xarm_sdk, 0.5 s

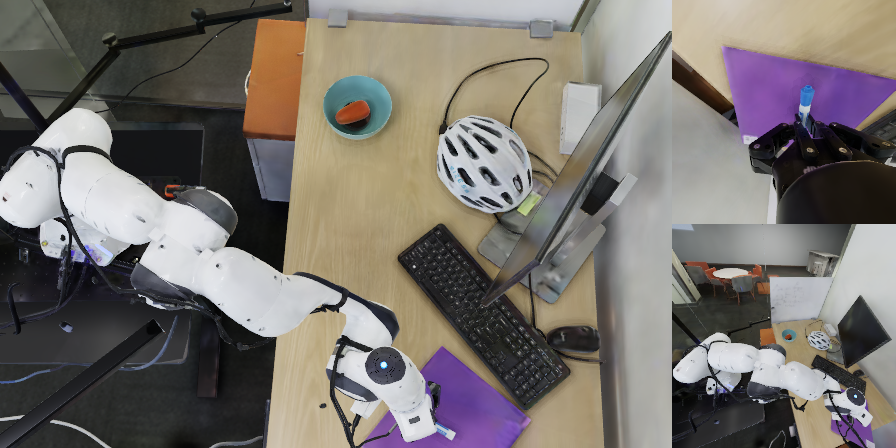R 719 -441 45, 32 -21 -92, 51 86 -2, 16. Camera 518 -564 1619, 0 34 -94, 100 -1 0
arm.set_servo_cartesian([719.3, -441.3, 44.9, -178.8, 22.4, 149.8])
arm.set_gripper_position(157)

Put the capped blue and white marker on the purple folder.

arm.set_servo_cartesian([730.1, -443.9, 21.8, -179.7, 21.6, 149.2])
arm.set_gripper_position(351)
